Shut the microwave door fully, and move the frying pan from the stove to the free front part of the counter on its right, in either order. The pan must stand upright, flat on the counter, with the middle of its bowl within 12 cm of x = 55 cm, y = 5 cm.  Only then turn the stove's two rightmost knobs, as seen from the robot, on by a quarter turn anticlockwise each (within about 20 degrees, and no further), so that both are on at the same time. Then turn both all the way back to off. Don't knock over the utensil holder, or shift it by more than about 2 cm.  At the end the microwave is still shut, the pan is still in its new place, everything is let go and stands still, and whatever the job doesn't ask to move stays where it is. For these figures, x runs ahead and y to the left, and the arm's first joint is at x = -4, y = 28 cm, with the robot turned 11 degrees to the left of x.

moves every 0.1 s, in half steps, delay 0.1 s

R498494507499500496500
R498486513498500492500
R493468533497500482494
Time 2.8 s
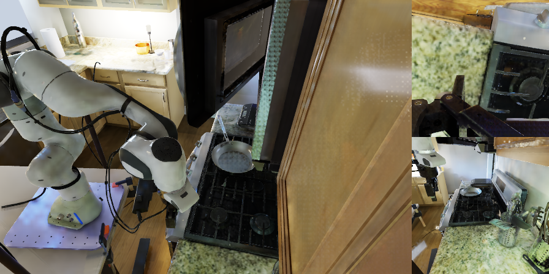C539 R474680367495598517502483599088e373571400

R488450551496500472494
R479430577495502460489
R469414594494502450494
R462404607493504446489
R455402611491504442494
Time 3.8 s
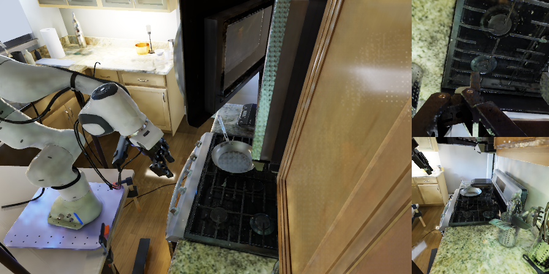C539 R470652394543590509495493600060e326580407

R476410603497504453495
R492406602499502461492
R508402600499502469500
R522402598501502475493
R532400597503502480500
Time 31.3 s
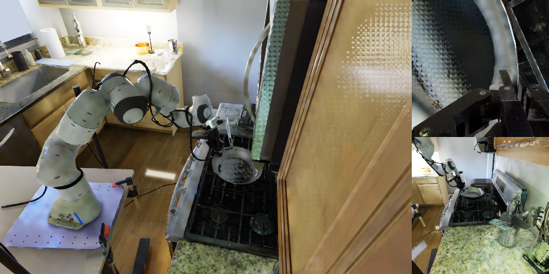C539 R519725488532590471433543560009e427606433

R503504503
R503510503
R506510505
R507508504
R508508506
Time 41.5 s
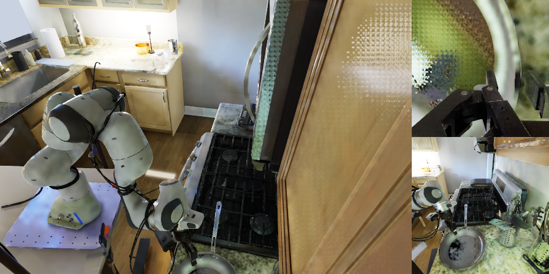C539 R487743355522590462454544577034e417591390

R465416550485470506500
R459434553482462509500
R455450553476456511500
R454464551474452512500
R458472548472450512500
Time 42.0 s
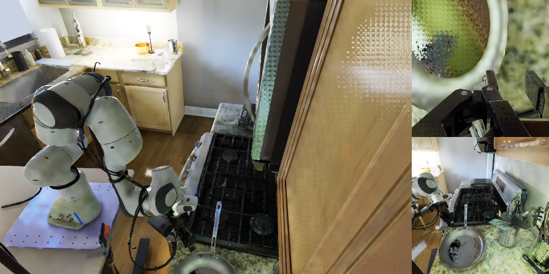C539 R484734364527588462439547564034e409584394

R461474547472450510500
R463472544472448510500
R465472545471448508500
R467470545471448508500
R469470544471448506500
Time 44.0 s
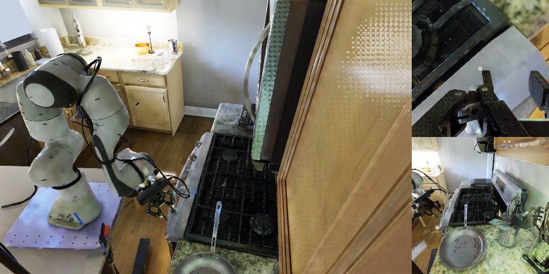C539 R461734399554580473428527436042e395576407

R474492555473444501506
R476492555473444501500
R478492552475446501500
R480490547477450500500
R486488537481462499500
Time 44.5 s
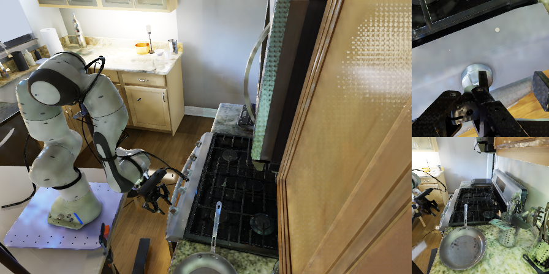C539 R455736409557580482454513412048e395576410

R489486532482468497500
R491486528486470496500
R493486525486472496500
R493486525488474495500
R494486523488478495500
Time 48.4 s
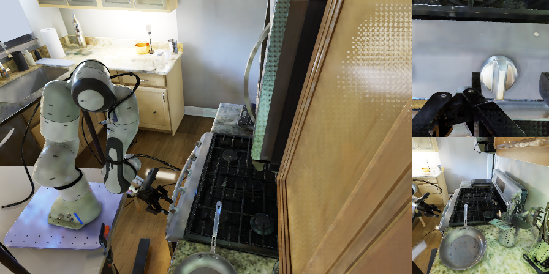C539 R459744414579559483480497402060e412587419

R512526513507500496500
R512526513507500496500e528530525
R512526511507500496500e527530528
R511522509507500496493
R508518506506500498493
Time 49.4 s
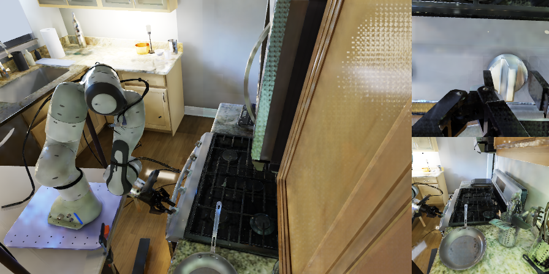C539 R461747416581556483481498402035e417591423

R501508504495494504471e498506523
R500506506477480507472
R499506504462470511482
R499504504438454516490
R499506504422444518490
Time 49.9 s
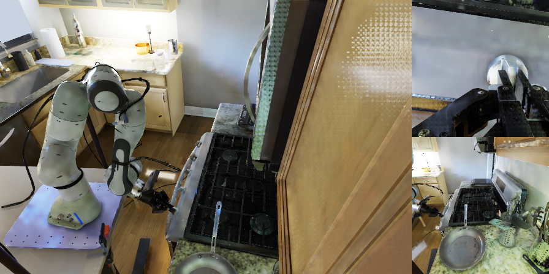C539 R462748415581556484490486402011e417592427

R499504504411438522490
R499504502406434521490
R499504502404434522490
R499504502402434522490e479504544
R499504502404436522490e478504546
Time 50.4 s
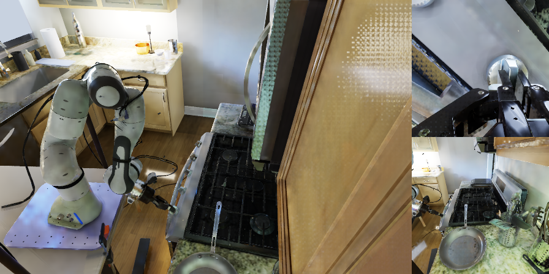C539 R462748416581556485533434433011e414593433

R499504502406438521490
R500504500420446517490
R500502500432454516490
R500502500453470511490
R500502500471484508490
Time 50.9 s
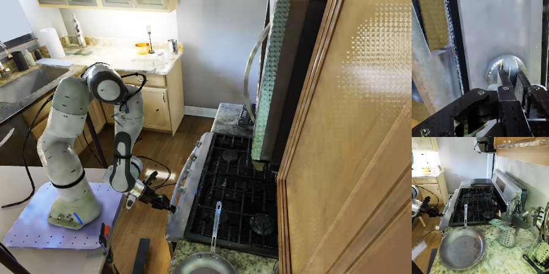C539 R462748416581556485554417484011e412593440

R500502500485492506490
R500502500491496505490
R500502500493498504490
R500502500493498504490
hold
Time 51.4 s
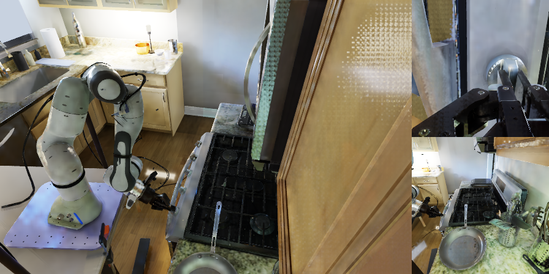C539 R462748416581556485555417490011e411594440

hold
hold
hold
hold
hold
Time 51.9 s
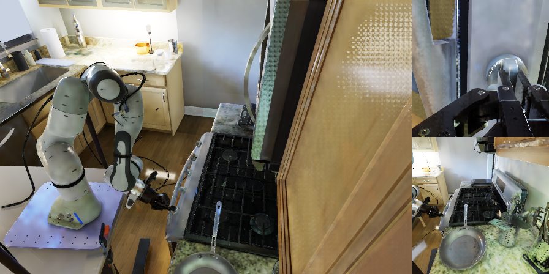C539 R462748416581557484556418492011e411593440

R500502500502502501540
R500502500502502501540
R499498504505504503540
R497494505507506502540
R491484513516512504532
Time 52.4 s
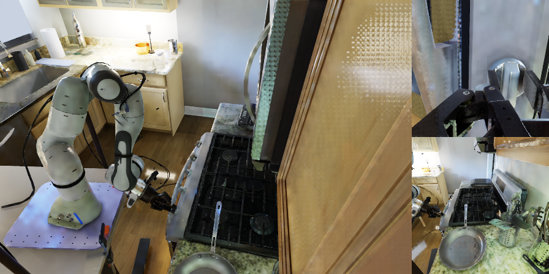C539 R462749417580558484557419491041e410593440

R489474520524518503523
R489462532535524505514
R491454540541528505500
R494452545542532502500
R501454546544536502500
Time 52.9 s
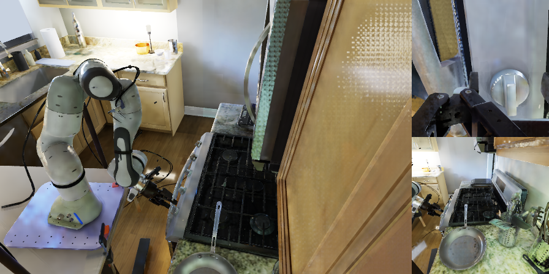C539 R461747422575564484559424473064e407588437

R503458547546538499500
R508462548545538497500
R509466545544540495500
R508470543543540496500
R507476540542540494500
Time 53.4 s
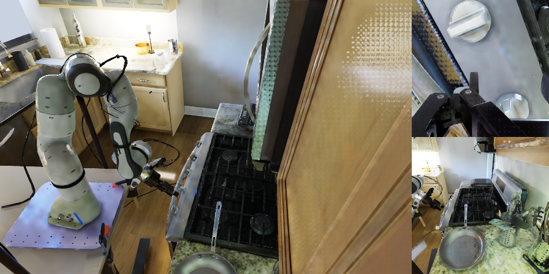C539 R463740432571569486550436442064e401583431

R509480537541538492500
R508486533541540490500
R505492530542540488500
R504494528542540488500
R503498526540540486500
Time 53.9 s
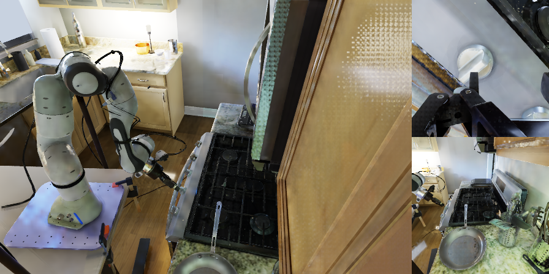C539 R465738441571569487532452418064e399581430

R504502522539540484500
R505508517539540483500
R505518509538540479500
R506526505537540477500
R506534498535538475500
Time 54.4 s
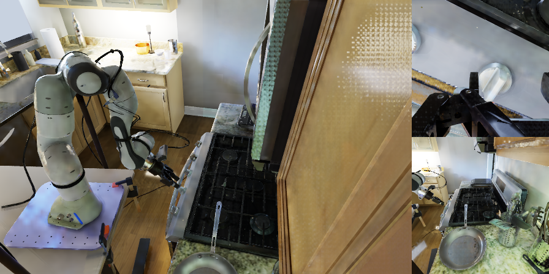C539 R466738447574566487506475403064e400583433

R505540496533534476500
R507542494529530479500
R505538494524524483500
R505532494518518484500
R507528496517516487500
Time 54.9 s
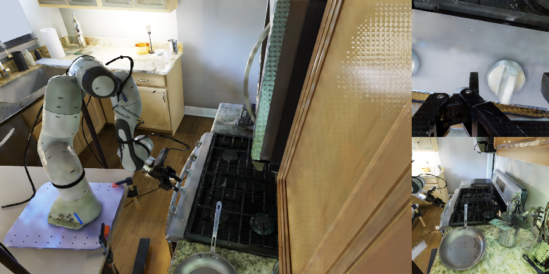C539 R467744447578561485488491401064e405588439

R505524494515514487500
R505522494513512488500
R505518494511510488500
R503516495509508489500
R501510496508506491489
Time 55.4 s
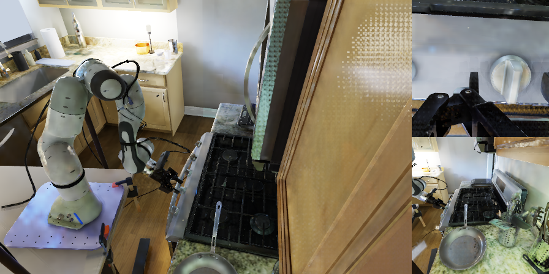C539 R468747447579560484482497402064e408592441

R499506496506504492489
R499502496504502493480
R499500496502502493489
R498500494502500493478
R496502495501500496488
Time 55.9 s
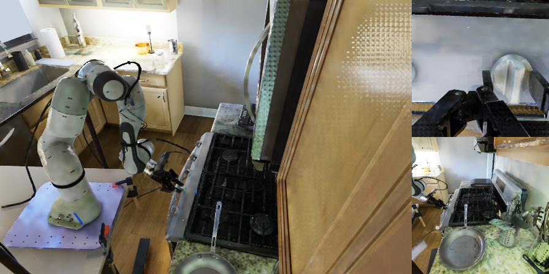C539 R468748448580558484481499402041e409593442

R496502493495498497460
R498500492492494500470
R498498494474482505471
R499496496457468508481
R501494504436452515490
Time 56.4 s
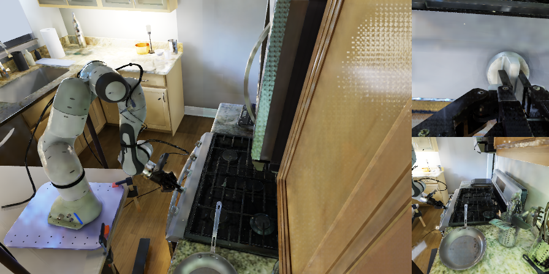C539 R468749446581557483484493401011e410594443

R501494504420442517490
R502494506410434520490
R502496506406432519490
R502496506404430522490
R502496506402430522490
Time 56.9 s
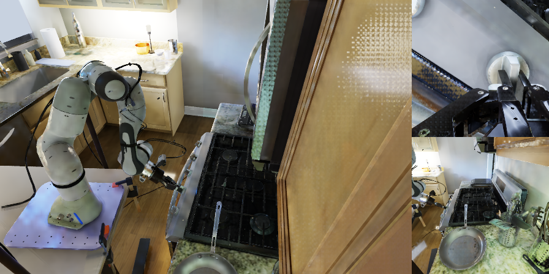C539 R468749446581556484525442423011e408594445

R500496508404432522490
R500496508408434520490
R500496508420444519490
R500498508432452516490
R500498508453468511490
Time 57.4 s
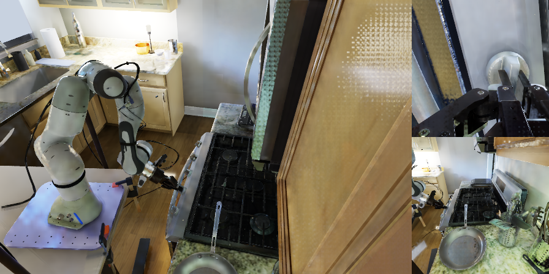C539 R468748446581556484551419472011e406595448

R500498508471480508490
R500498508485490506490
R500498508489494505490
R500498508493496504490
R500498508493496504490
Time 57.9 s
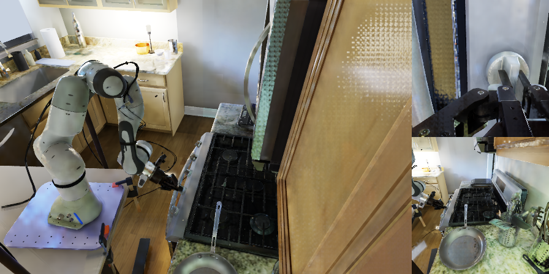C539 R468748446581556484555417488011e405595449

R500498508495498504490
R500498508
R500498508
R500498508
R500498508
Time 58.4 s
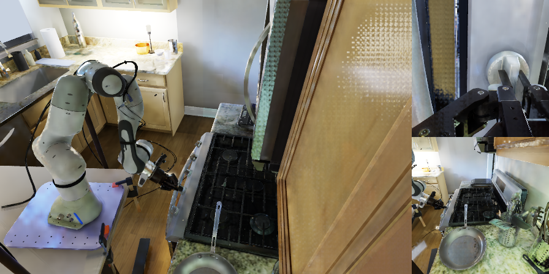C539 R468748446581557483556418491011e404595449

R500498508
R500498508
R500498508528516496490
R500498508552534491490
R500498508577550486490
R500498508592562481490
R500498508600566479490
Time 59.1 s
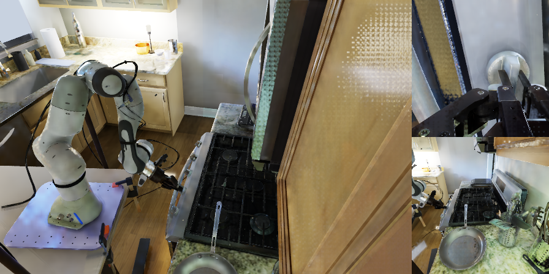C539 R468748446580557482546423457011e405594448

R500496508604570478490
R500496508603570476490
R502496508605570474490
R502496508601568475490
R502494506599566475490
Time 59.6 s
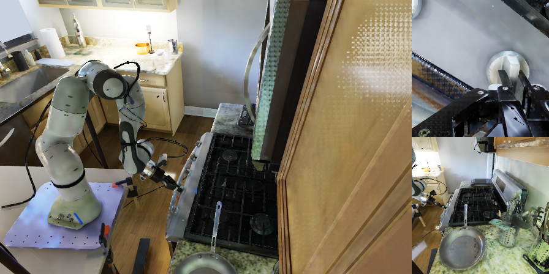C539 R468749446579559482505464407011e408594445

R502494506585556477490
R502494506573546479490
R502494506549530484490
R501494504532516489490
R501494504518506491490
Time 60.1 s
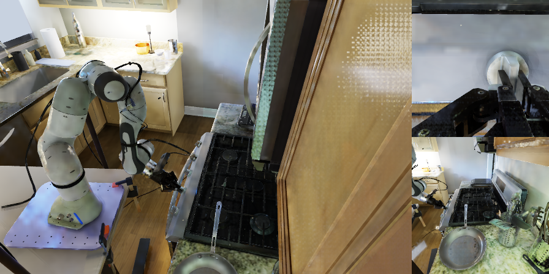C539 R468749446579559482476501403011e410594442

R501494504514502492490
R501494504512502492490
R501494504510502493490
R501494504508500493490
R501494504507500494490
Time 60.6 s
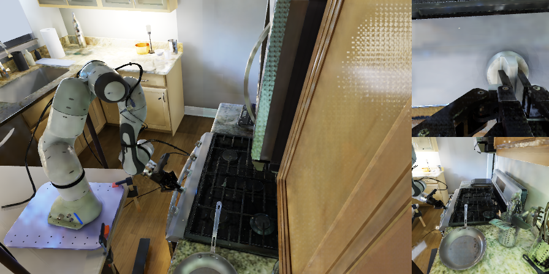C539 R468749446579558483475506403011e410594442

R501494504505500494490
R501494504
R501496504
R501496504
R501496504
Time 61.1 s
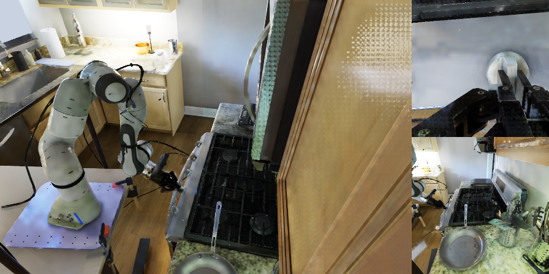C539 R468749446580557484475508403011e411594442

R501496504
R501494504500500500540
R501494504500500500540
R499492504498498501540
R498492494491496505540
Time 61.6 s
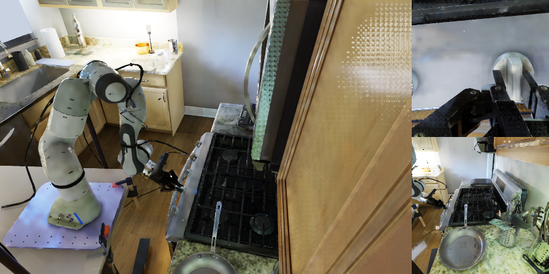C539 R468748449581557486476510403031e410593441

R496484485482490511532
R493476477473484516523
R489470470463478523514
R486462460458476527500
R484464446454474528500
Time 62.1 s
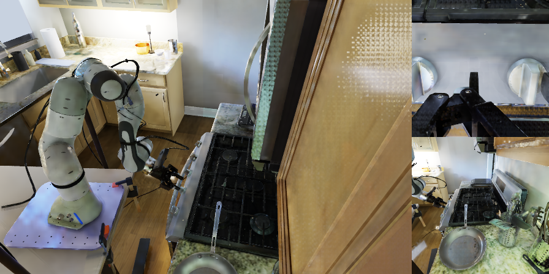C539 R468744452580558489485501401064e407590439

R482466437454472528500
R478476423453470526500
R475486414453470526500
R473492406453468526500
R472496404453468526500
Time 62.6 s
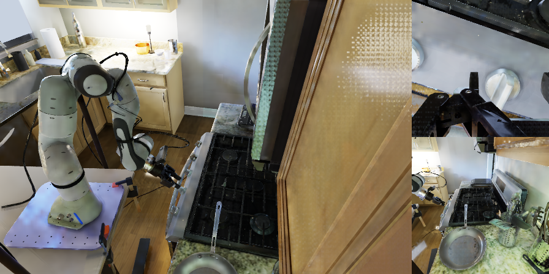C539 R467738446576564489508474404064e401583432

R473500406452466522500
R471502408454466520500
R469506413453468518500
R467510416453468516500
R468512420452468514500
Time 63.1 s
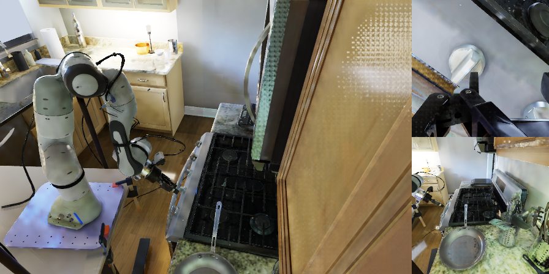C539 R464738435574567490531453417064e400581428

R470514419451468512500
R472516419450468508500
R473518420448466507500
R476524424447468505500
R479530429447468503500
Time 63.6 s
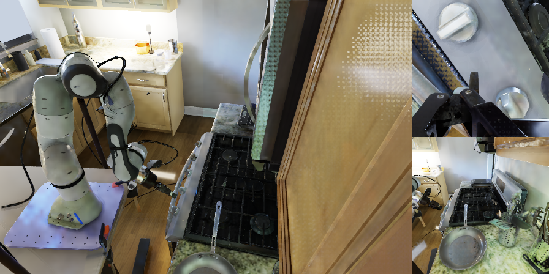C539 R461739428575565489546437437064e401582428

R483536436447470503500
R487540439447470503500
R491542442449474502500
R496540443453478503500
R499536446459484503500
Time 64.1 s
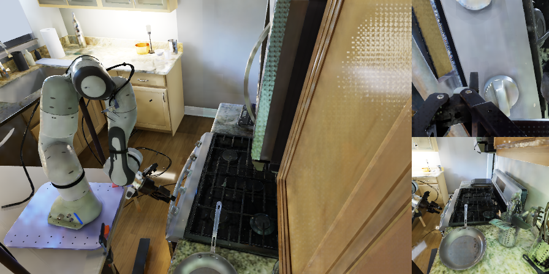C539 R460742424579560489553423464064e405586432

R503532447464488504500
R508530450468490503500
R513528450468490503500
R511526451472492504500
R509524452474494505500e514530535
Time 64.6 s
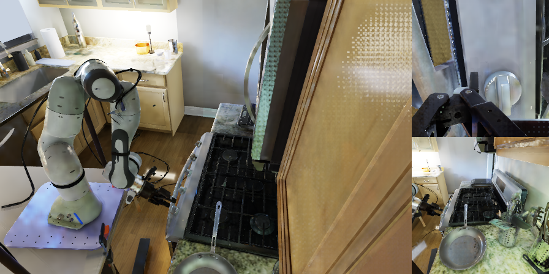C539 R461745422582557489554418478064e409590437

R506520455476498505489e509524531
R502518458481500506489
R501516460483502505480
R500514456485504504489
R499512454485504504478
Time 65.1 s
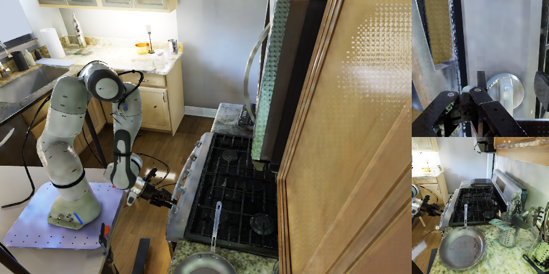C539 R462747421582556489554418483042e410592440

R499510461487504504488
R499508475495506504460
R499506488505510503470
R497504497524522497471e499500502
R498500501544532493481e501498496
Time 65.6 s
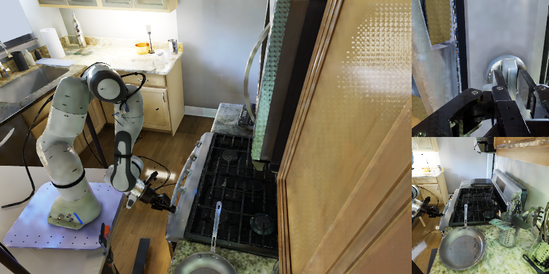C539 R462748416581557484555418484015e411594441

R496500501567548487490
R496500501585560484490
R496500501597566482490
R496500501601570481490
R497500503603572481490
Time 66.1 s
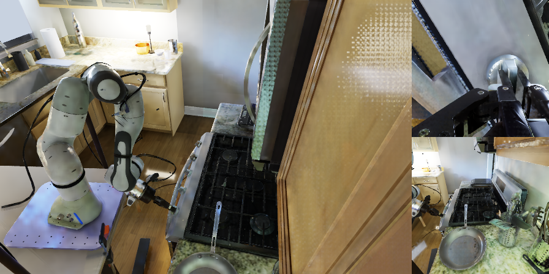C539 R462748416581556483531435431011e412593439

R497500503605572480490
R497502503603568481490
R497502503601566481490
R497502503587556483490
R495502506575548486490e510498476
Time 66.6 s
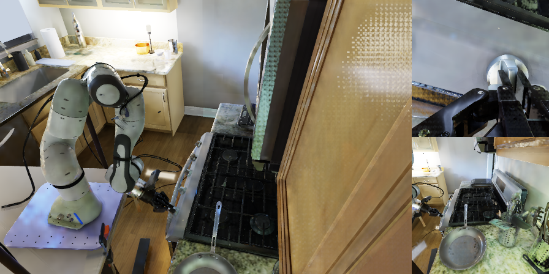C539 R462748415581557482493480402011e414593434

R495502506552532491490e506498484
R495502506534518494490
R495502506520508496490
R495502506514504498490
R495502506514504498490
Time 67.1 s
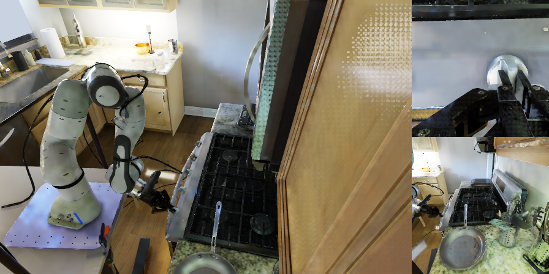C539 R462748415580557482477502403011e415592432

R495502506514504498490
R495502506512504499490
R495502506510502499490
R495502506510502499490
R495502506510502499490
R495502506510502499490
R495502506510502499490
R495502506510502499490
R495502506510502499540
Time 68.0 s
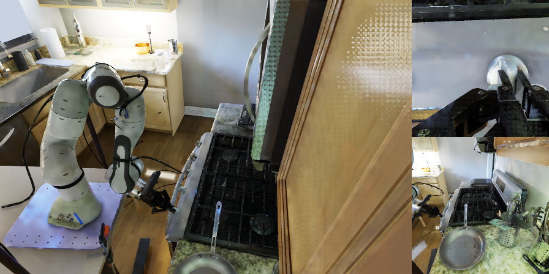C539 R462748415581557482476504403011e415592432

R495502506510502499540
R490494507509502504540
R488486508507500508540
R475464507506496519532
R466440512504494528523
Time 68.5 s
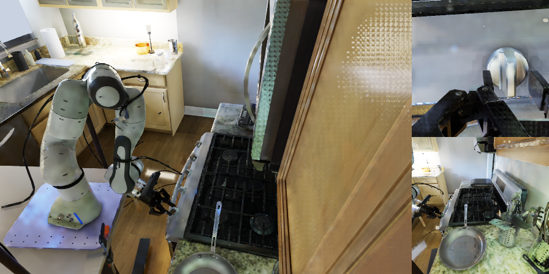C539 R460750416577561484475506403050e412590429

R461414509502490535513
R458394506500488537500
R463400502500490529500
R471412500499490519500
R479440498498492509500
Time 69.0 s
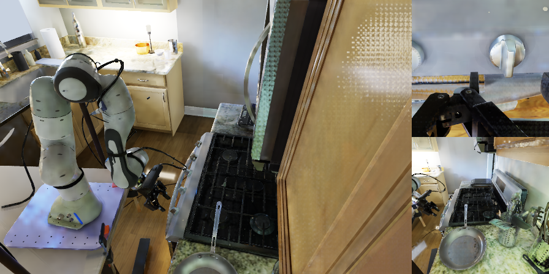C539 R454741418562577487478502403063e400579420

R482462497
R488478495
R490484495
R494486493
R494484493
